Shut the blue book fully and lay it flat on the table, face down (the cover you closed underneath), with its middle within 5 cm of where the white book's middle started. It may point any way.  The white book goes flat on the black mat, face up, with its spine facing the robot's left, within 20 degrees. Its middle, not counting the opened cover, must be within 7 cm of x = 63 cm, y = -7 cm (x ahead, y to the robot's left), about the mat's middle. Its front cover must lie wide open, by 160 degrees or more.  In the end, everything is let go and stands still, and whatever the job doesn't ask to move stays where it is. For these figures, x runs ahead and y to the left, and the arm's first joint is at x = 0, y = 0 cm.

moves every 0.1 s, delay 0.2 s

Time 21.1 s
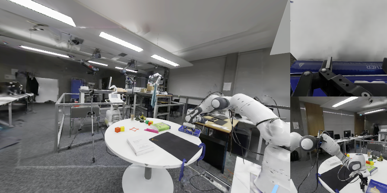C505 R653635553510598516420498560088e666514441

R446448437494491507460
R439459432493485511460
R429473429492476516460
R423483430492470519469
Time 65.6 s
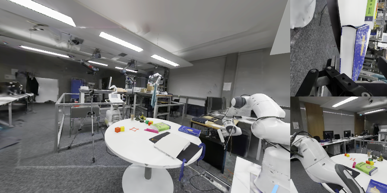C505 R697628543423540551467408522076e711513439

hold
hold
hold
hold
hold
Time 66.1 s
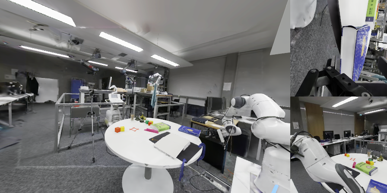C505 R697628543423540550466408522076e711513439

R500501503501501501500
R500503505502501503500
R499509513505502507500
R498515520508503511500
R497521527511504515500
R497525532514505519500
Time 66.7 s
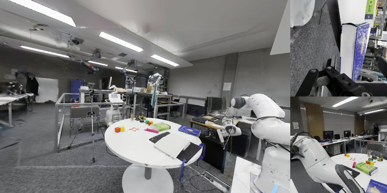C505 R697629545424537553470407521076e711517440

R495521532512505517500
R492515532511504513500
R487506530508502509500
R482498528506500506500
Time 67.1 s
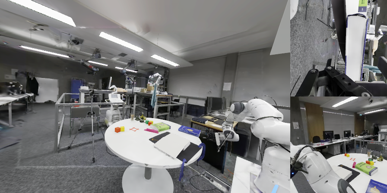C505 R695637552423522560484402514075e714528443

R479494526504500504500
R478495525503500503500
R480497522
R483499519
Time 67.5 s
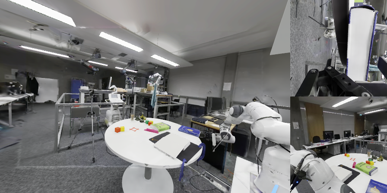C505 R689636559422516561487401509075e713535444

R490496514499501502460
R496493510499501502460
R502488506499501502460
R505483503499501502460
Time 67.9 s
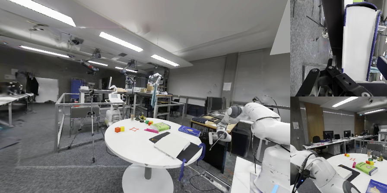C505 R683635563422516561486401508064e711537445

R503475502499500502460
R501467501498500502460
R499464502497500499460
R498463501495500497460
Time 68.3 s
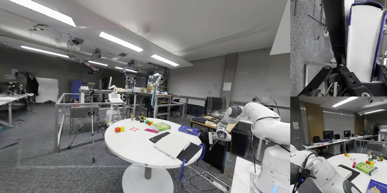C505 R685635564423517562485401509044e711535445

R497468499495499497460
R496473497495499497460
R497480495496499498460
R497485494497498499490
